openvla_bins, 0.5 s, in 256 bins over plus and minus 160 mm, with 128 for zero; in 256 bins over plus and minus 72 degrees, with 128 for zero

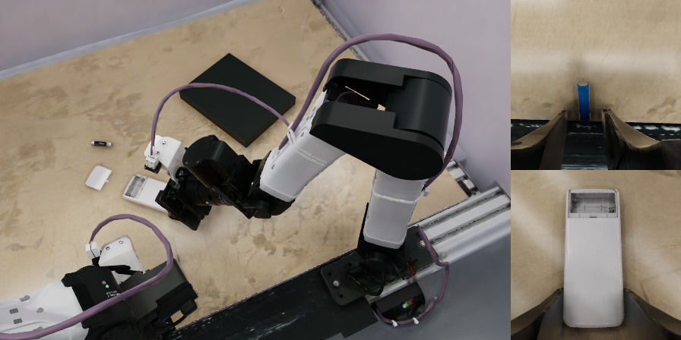R -146 56 798, -78 5 63, 33 -82 47, 54. L -172 259 681, -15 24 96, 88 -41 24, 38. Camera 731, -1 -52 -86

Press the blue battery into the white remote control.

128 128 128 128 128 128 34 128 125 123 128 128 128 0
